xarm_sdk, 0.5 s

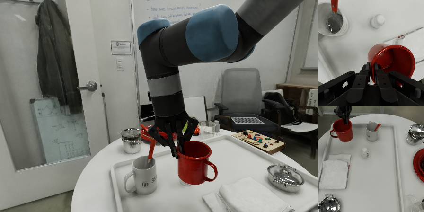R 517 226 201, -8 -16 -98, -41 -89 18, 7. Camera 223 434 414, 85 -46 -25, -48 -88 -3
arm.set_servo_cartesian([516.6, 226.2, 201.3, 169.8, 0.1, -24.8])
arm.set_gripper_position(71)

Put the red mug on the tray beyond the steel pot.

arm.set_servo_cartesian([576.3, 89.5, 167.4, 170.2, -0.1, -50.0])
arm.set_gripper_position(3)
